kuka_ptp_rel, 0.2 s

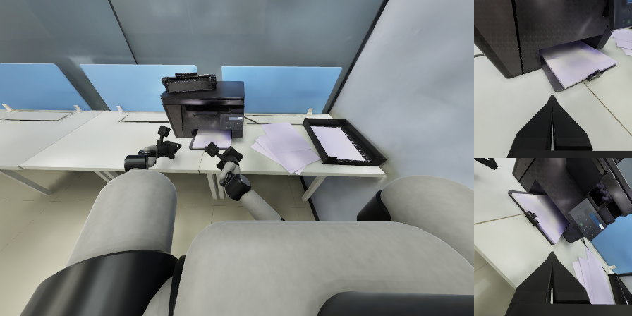R joints 11 3 -55 -119 -58 53 -4, 508 109 83, 92 24 -31, 39 -65 66, 0. L joints 7 30 26 -110 12 32 -51, 590 358 54, 81 -41 -43, -45 -89 1, 0. Torso joints 522. Base. Camera 61 60 503, 70 0 -71, 0 -100 0

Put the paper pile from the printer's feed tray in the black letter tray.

R: PTP_REL {A1 1.61, A2 -0.99, A3 1.84, A4 -0.85, A5 2.32, A6 -1.35, A7 -0.38}
L: PTP_REL {A1 -2.50, A2 -0.59, A3 -0.94, A4 0.79, A5 -0.65, A6 0.43, A7 1.23}
SET_base({forward 0.0, left 0.0, turn_left -0.14})
